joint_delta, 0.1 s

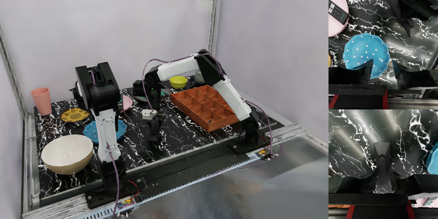R joints 48 131 108 -70 -21 -100, 274 35 33, -29 20 -94, 55 84 1, 37. L joints 2 87 53 -38 42 63, 298 226 82, 25 -66 -71, -93 -37 2, 61. Camera -633 421 705, 78 -37 -51, -44 -90 0

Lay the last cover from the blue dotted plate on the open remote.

R499458498494497499501 L500500500500500500501
